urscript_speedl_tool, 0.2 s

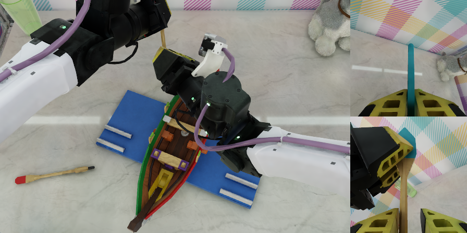R -29 466 381, -52 1 86, 59 73 35, 20. L -41 428 460, 42 47 78, 82 -55 -11, 5. Camera 714, -2 89 46, 100 2 0

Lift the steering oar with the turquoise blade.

speedl(in_tool([0.003, 0.000, -0.040, 0.00, 0.00, 0.00]), a=5) # right
rq_move(199) # right
speedl(in_tool([0.007, 0.003, -0.001, 0.02, 0.03, 0.01]), a=5) # left
rq_move(255) # left
